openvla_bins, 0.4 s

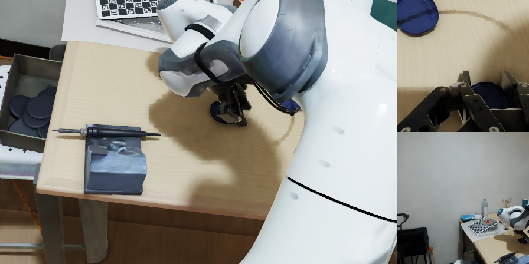R 105 -42 1103, 45 60 66, -24 80 -56, 43. Camera 867, 26 -51 -82

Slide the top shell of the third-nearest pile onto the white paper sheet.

97 115 126 129 127 126 123
